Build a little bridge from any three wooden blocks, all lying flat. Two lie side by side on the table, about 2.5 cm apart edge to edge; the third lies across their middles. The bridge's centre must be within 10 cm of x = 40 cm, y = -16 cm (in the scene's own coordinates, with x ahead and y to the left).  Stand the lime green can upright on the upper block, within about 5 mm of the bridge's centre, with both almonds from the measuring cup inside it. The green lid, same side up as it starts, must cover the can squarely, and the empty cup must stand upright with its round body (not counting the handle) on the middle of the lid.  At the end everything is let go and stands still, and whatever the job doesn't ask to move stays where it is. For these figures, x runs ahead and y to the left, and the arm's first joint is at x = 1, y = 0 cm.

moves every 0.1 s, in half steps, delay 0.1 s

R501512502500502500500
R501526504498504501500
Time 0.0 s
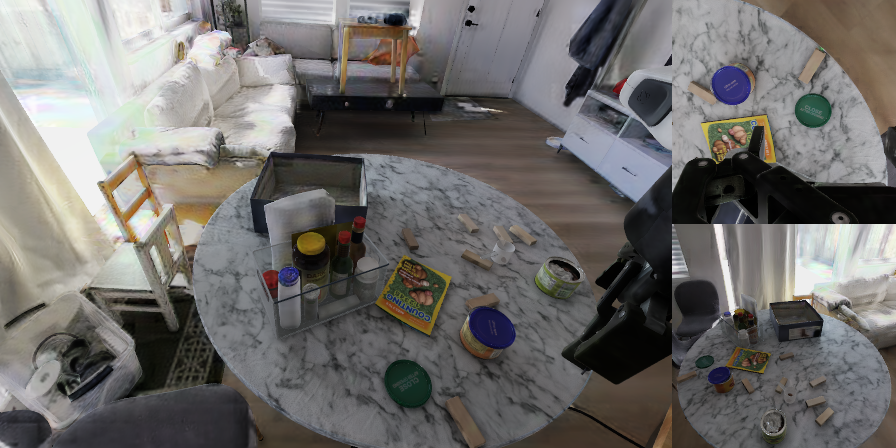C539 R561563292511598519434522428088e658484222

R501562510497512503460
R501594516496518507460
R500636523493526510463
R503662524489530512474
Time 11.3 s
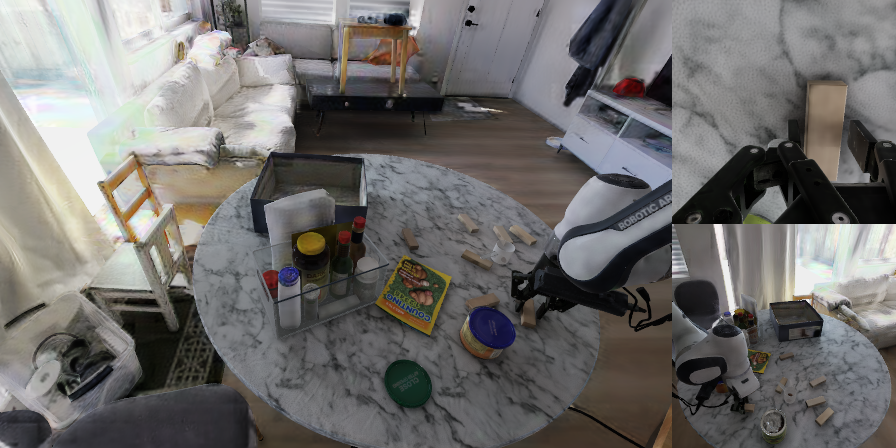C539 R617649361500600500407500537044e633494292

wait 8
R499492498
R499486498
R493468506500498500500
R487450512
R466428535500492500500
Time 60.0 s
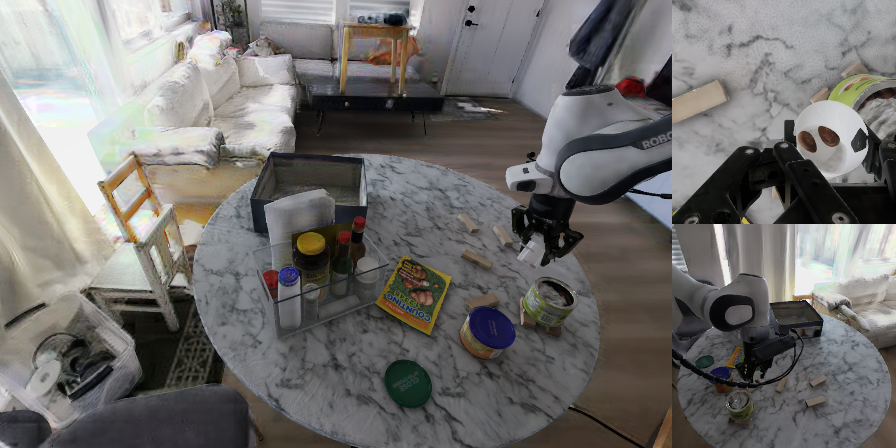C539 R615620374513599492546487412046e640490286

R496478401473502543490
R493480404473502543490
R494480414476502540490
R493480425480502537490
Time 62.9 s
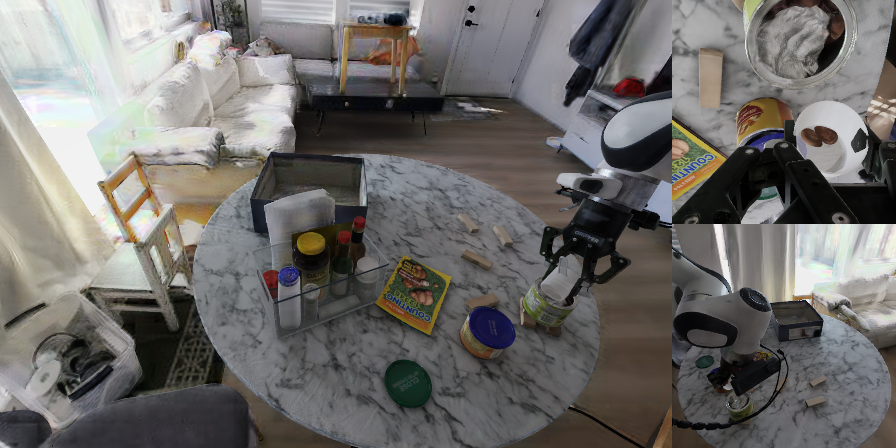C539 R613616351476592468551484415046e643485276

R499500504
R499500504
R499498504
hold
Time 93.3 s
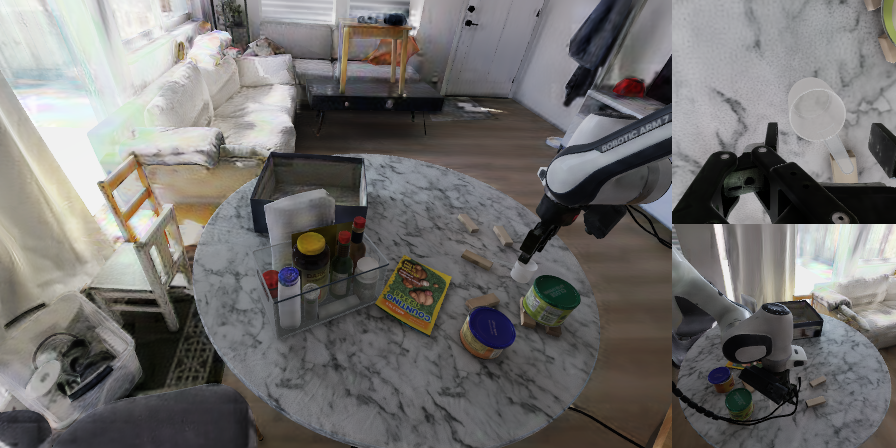C539 R625634390499600500422499438070e635498297

hold
R501504498
R501510498
R501524498
R503540495
R503552495
R504558493
R503548495
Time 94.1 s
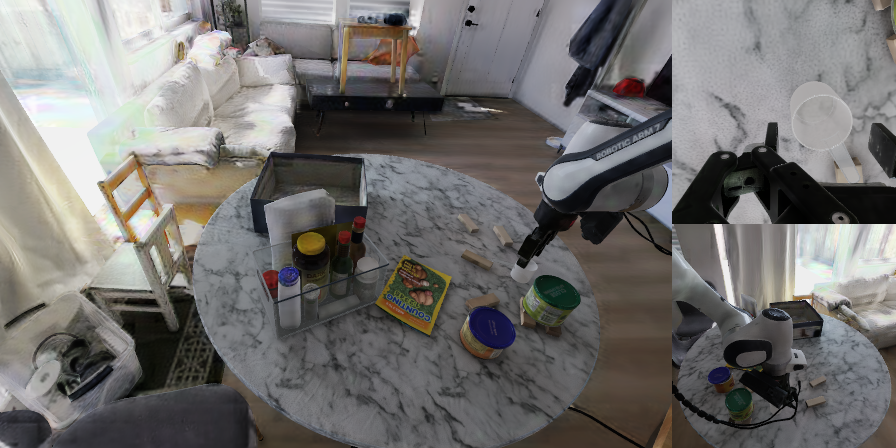C539 R626639390500600500421500438070e635499299

R503536495
R501520498
R499508498
hold
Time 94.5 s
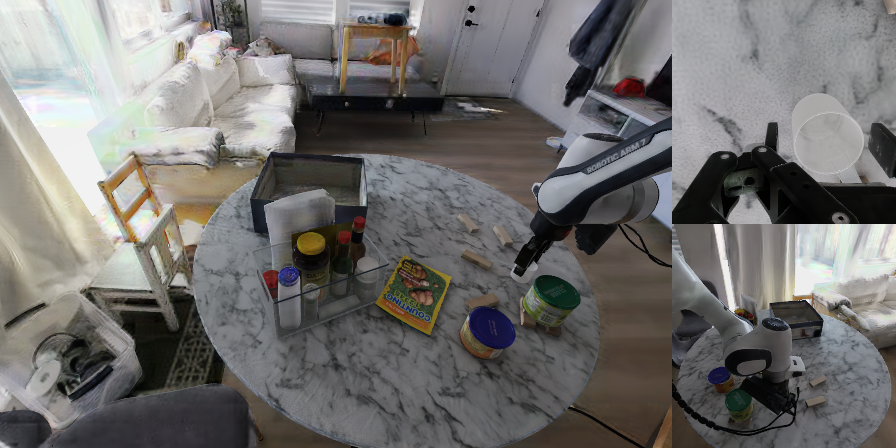C539 R626644389500600499421500438070e634502302

hold
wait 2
R499500498500498500460
R499500498500498500460
R499500498500498500460
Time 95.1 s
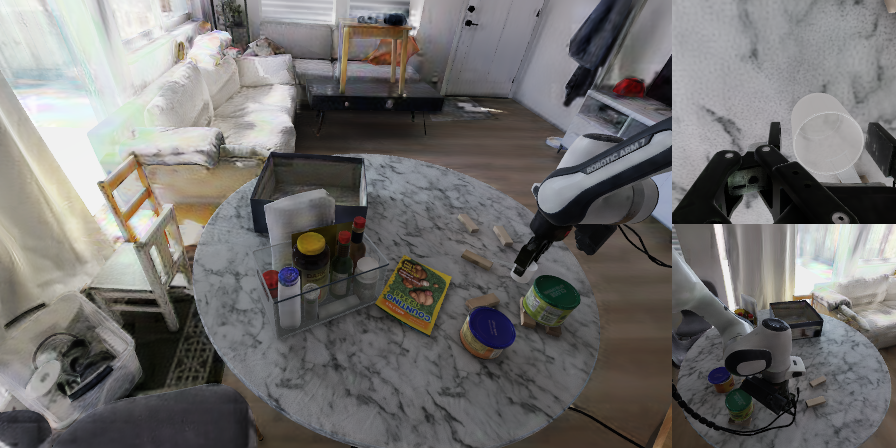C539 R626644389500600500421499438061e634502302

R499500498500500500460
R499500498500500500460
R499500498500500500460
R499500498500500500460
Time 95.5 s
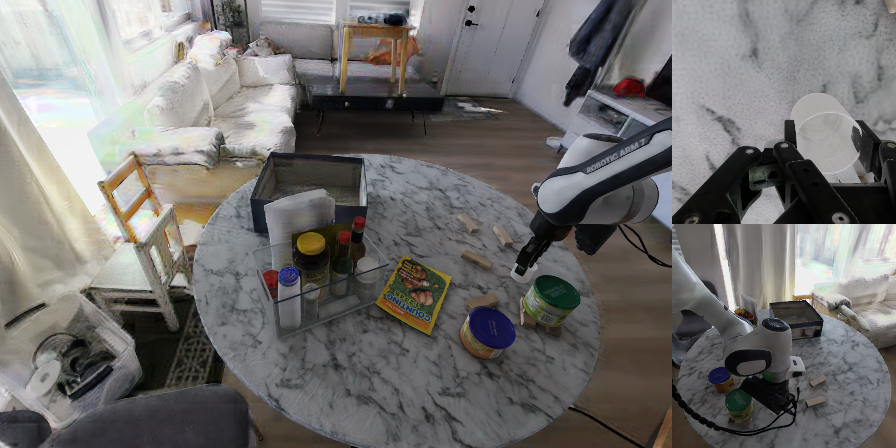C539 R626644389500600500422499438046e634502302

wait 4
R499490498
R501478498
R501448498
R501416498
R501378489
R502352479
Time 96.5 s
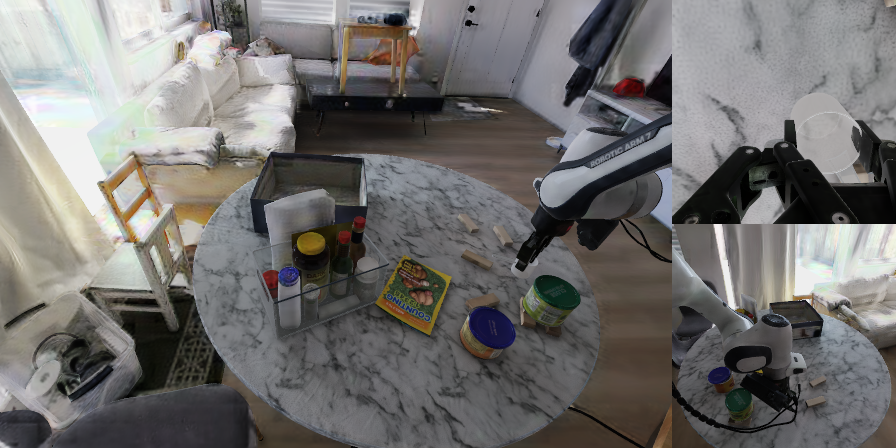C539 R625639391499600501422500438046e635500299

R502344451
R504350428
R503382389496500495490
R501410362498502492490
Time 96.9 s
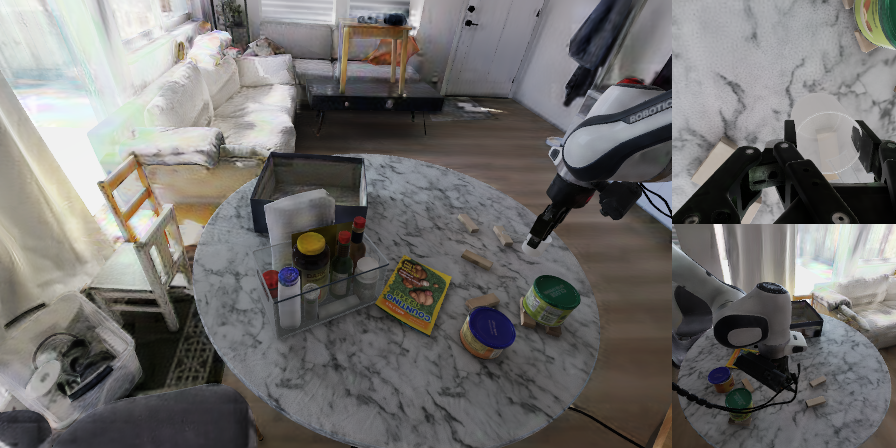C539 R623619388497600501422498437046e637491287

R501452348498502492490
R500482344498504492490
R503508368498504492490
R505524396502504493490
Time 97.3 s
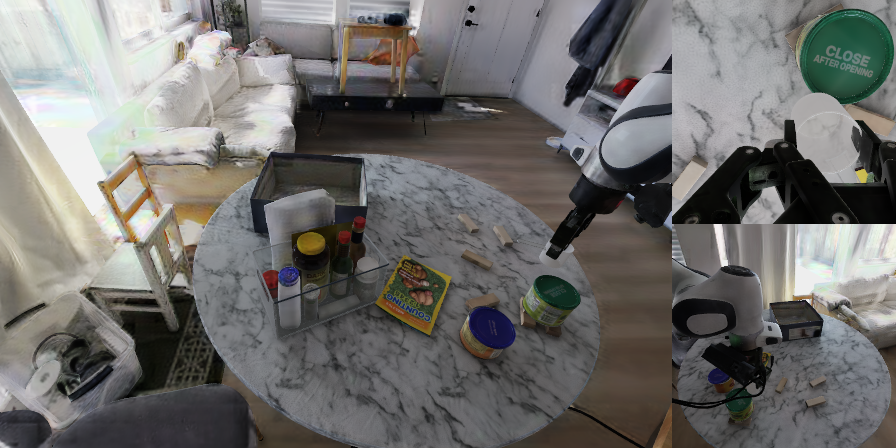C539 R621613369497600499423497437046e639483272

R508526435504502493490
R510522462504502493490
R508508483502502493490
R507496494503502495490
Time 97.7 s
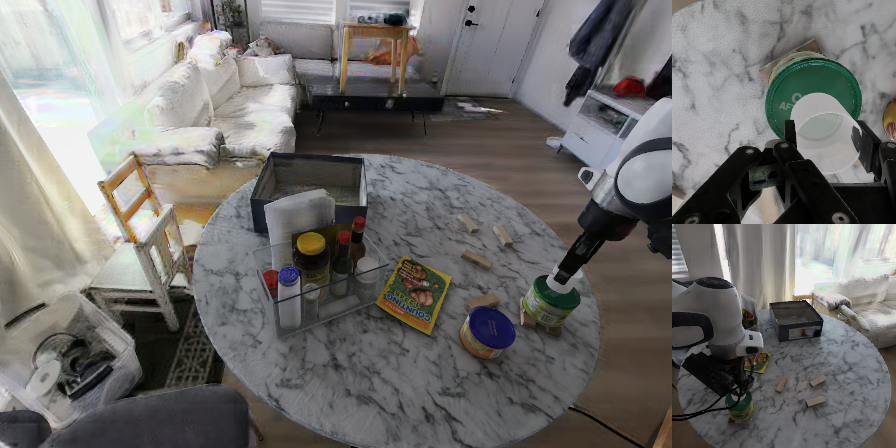C539 R621618359497600499423497437046e640482267

R506490500503502495490
R504490501503502495490
R504490501503502495490
R506490500503502495490
R504490499503502495490
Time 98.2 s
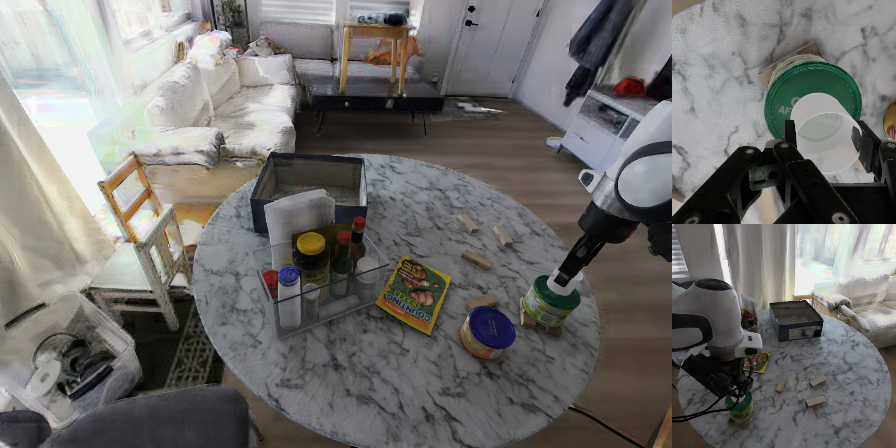C539 R622618359498600499422498437046e640482266

R503492497
R501496496
R501498496
hold
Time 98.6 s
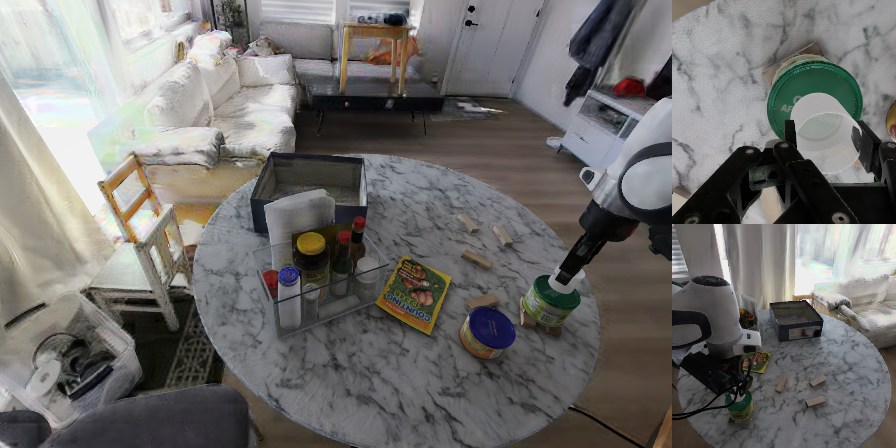C539 R622617359500600500422500437046e640481265

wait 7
R501504502
R501506502
R501512502
R501518502
R501520502
R499522502
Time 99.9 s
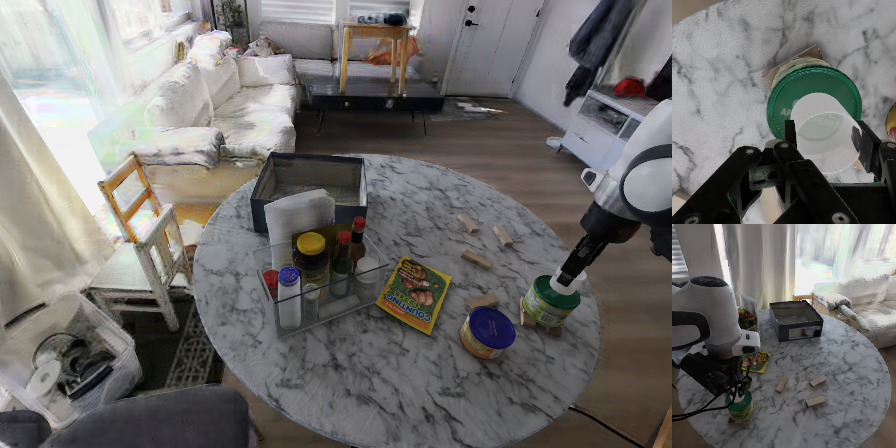C539 R622617358500600500422500438046e640481265

R499518504
R500516506
R498512507
R498512507
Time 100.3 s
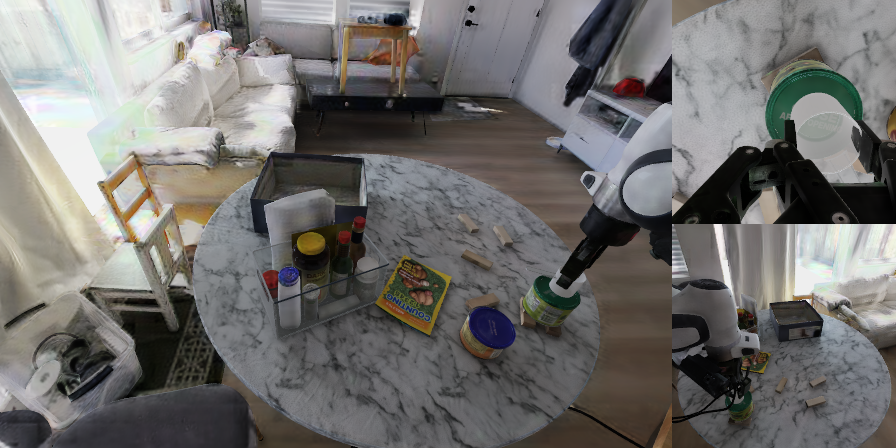C539 R622618357500600500422500438046e640482265

R498510507
R498510507
R498510507
R500508506
R499504504
R499500504
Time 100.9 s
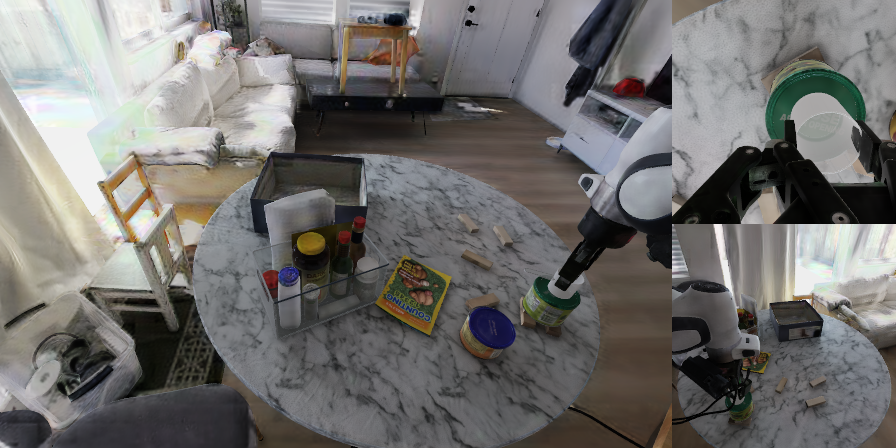C539 R622620358500600500422500438046e640482267

R497496505
R499496504
hold
hold
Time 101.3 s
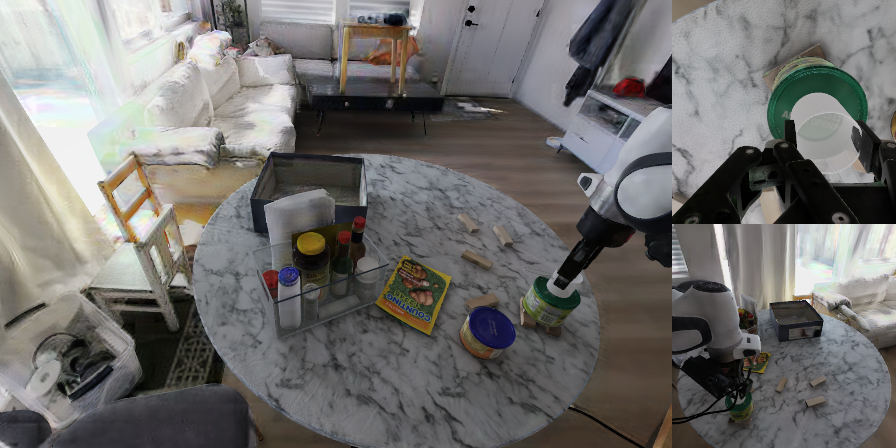C539 R622620359500600500422500438046e640482267

hold
hold
R499500498498500501521
R499500498498500501521
R499500498498500501521
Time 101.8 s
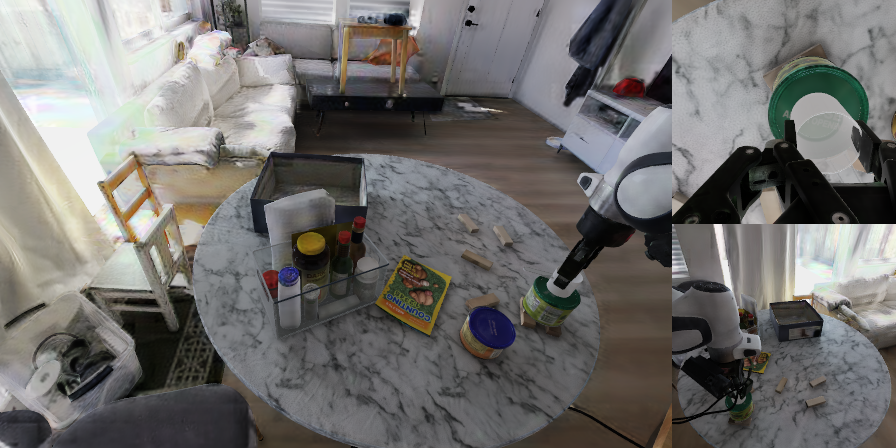C539 R622620359500600500422500438050e640482267

R499500498498500501514
R499500496498500501505
hold
hold
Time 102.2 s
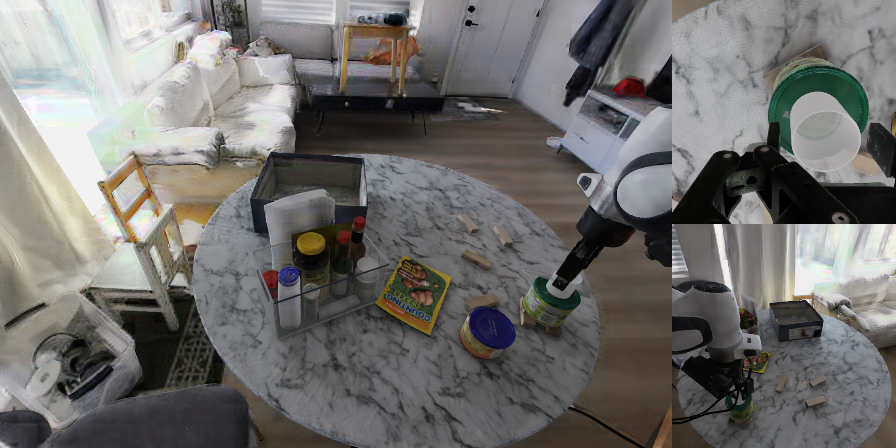C539 R622620358500600500422500437067e640482267

hold
hold
hold
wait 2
R498492501
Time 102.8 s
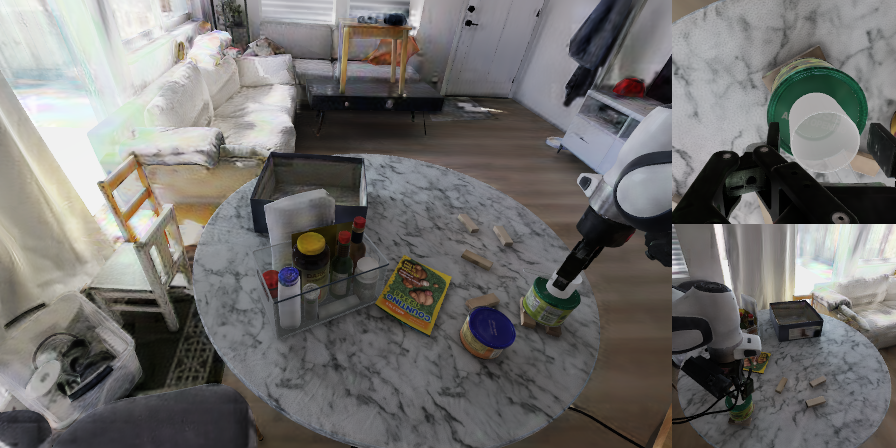C539 R622620358500600500422500438068e640482267

R500486500
R500466500
R499446498
R501420498
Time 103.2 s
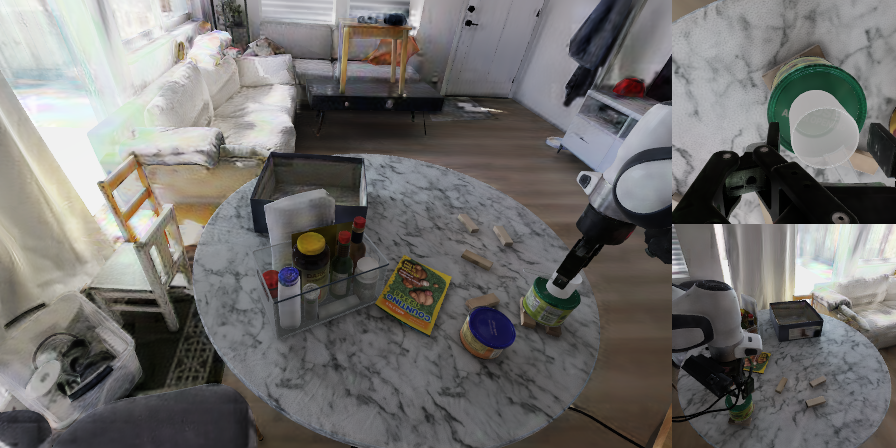C539 R622618359500600499422499438068e640482266

R503400495
R504398493
R506406492
R508430491
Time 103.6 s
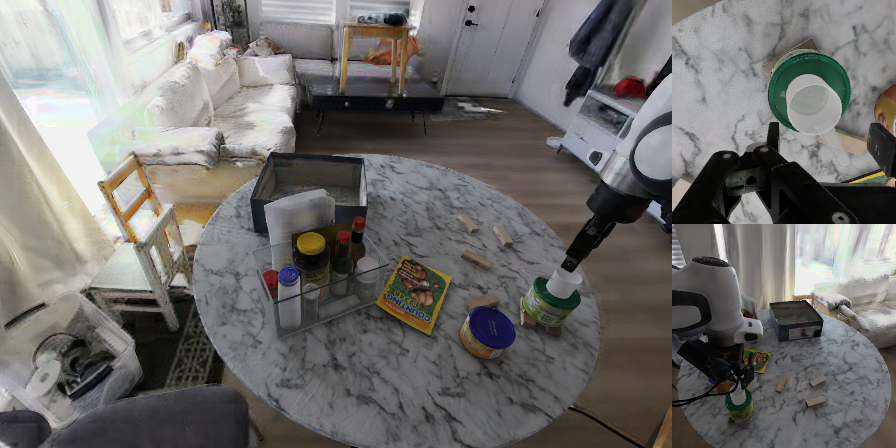C539 R621606359499600498422498437068e641480260

R508450491
R510472491
R510486493
R511492495
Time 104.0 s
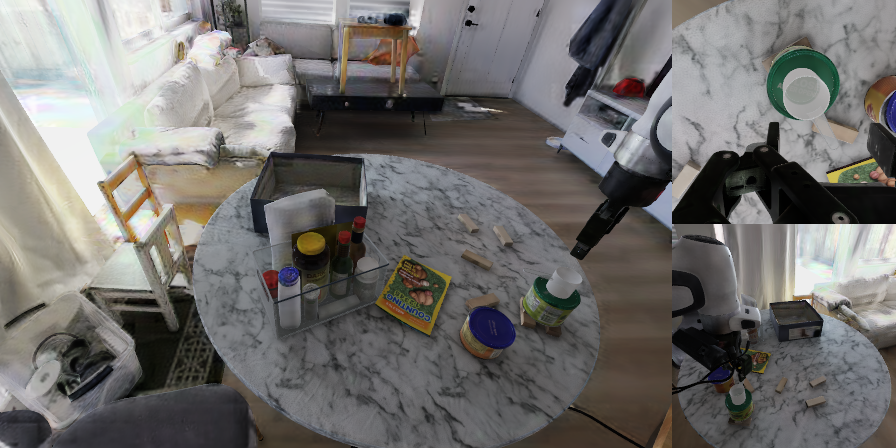C539 R621599359498600499422498437068e643480255

R511494495
R509494495
R509494495
R509494495
R509494495
R509496495
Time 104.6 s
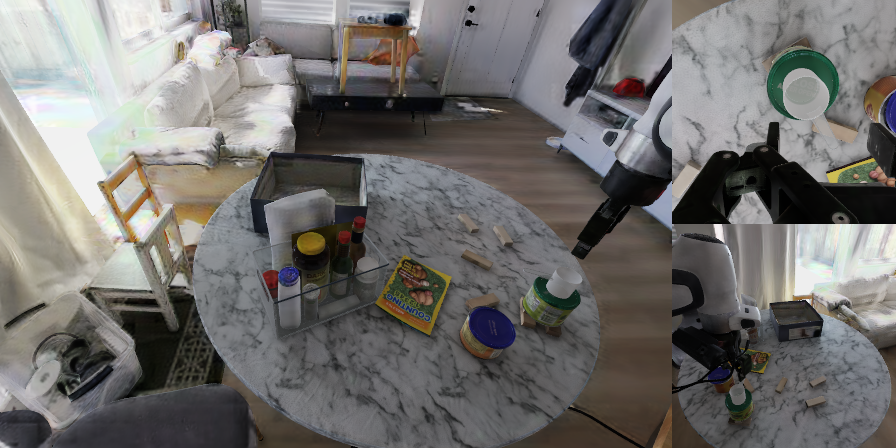C539 R621599359498600499422498437068e643479255

R507500496
R505502496
R503504497
hold
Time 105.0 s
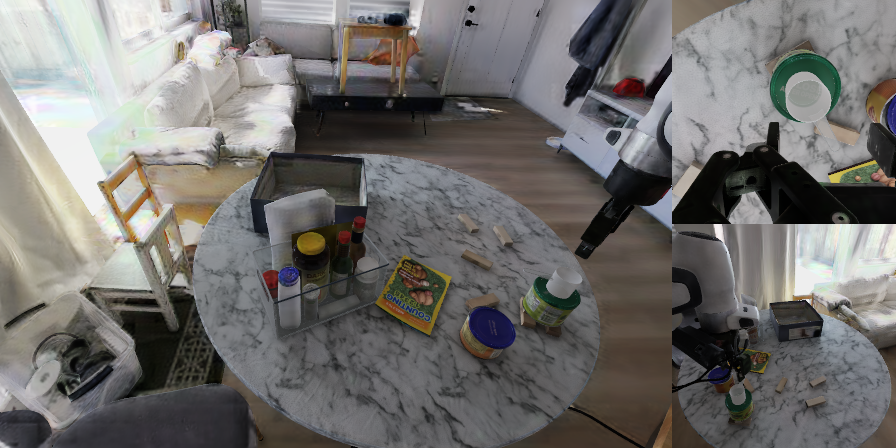C539 R622598358500600499422499437068e643479254

hold
hold
hold
hold
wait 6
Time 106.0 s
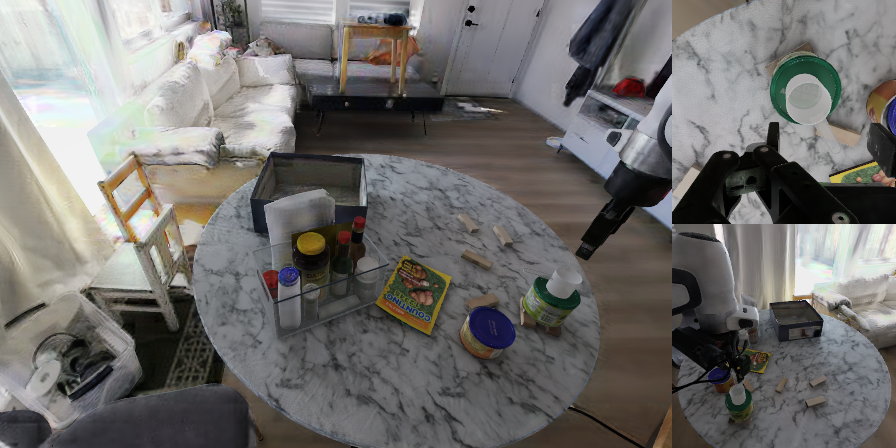C539 R622598358500600499422499438068e643479254

hold
hold
hold
hold
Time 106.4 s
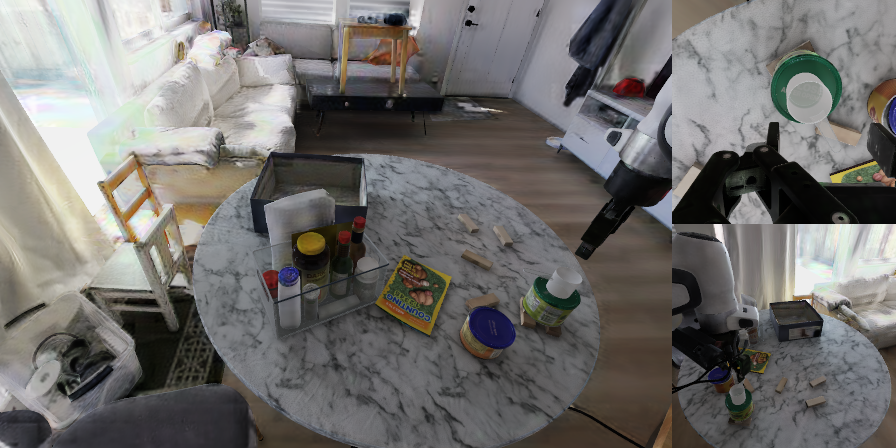C539 R622598358500600500422500438068e643479254

hold
hold
hold
hold
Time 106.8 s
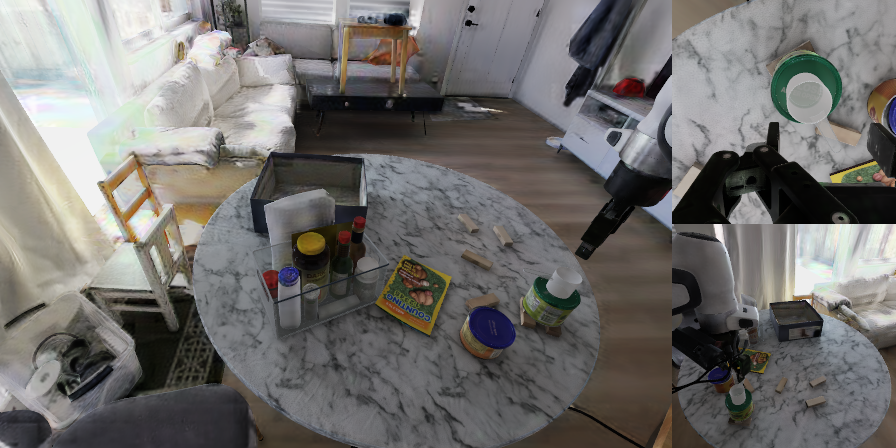C539 R622598358500600500422500438068e643479254

hold
hold
hold
hold
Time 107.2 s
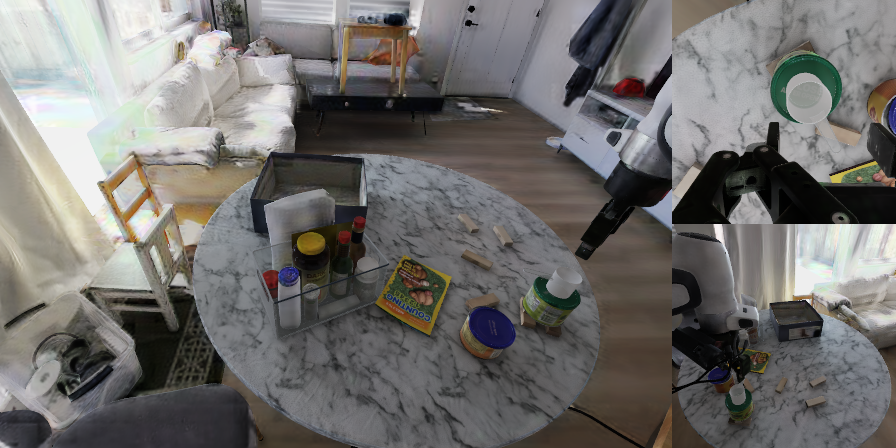C539 R622598358500600500422500438068e643479254

done
